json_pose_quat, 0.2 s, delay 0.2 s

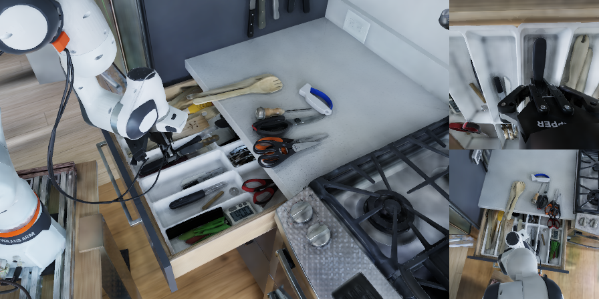R 362 219 -112, 8 2 -100, -28 96 0, 25. Camera 376 -559 798, 14 64 -75, 98 -21 0
{"arm": {"position": [0.362, 0.219, -0.112], "rotation": [0.042, -0.139, 0.989, 0.004], "gripper": 0.025}}

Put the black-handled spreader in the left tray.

{"arm": {"position": [0.359, 0.220, -0.113], "rotation": [0.044, -0.137, 0.990, 0.007], "gripper": 0.000}}
